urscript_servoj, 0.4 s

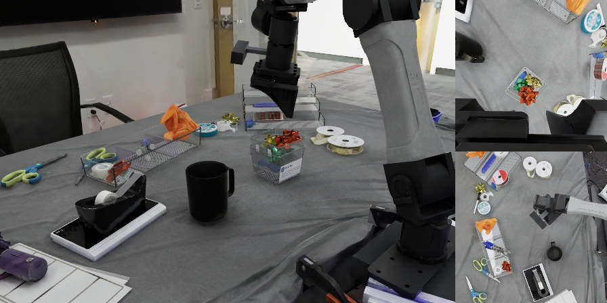R joints -19 117 107 -70 -2 -56, 379 -161 178, 18 -2 -98, 59 -80 13, 69. Camera -168 542 440, 68 -62 -39, -68 -73 -2
servoj([-0.3291, 2.0399, 1.8681, -1.2177, -0.0392, -0.9719])
rq_move(16)

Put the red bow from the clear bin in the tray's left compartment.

servoj([-0.3421, 2.0796, 1.8584, -1.2290, -0.0033, -1.0327])
rq_move(18)
